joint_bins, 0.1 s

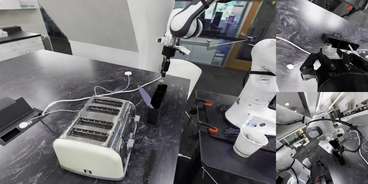R joints 8 -2 -27 -145 18 143 -45, 443 -117 182, 8 19 -98, -18 97 17, 65. Camera 395 639 550, 21 -80 -56, -96 -28 4

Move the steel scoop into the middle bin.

129 132 128 128 133 131 124 187
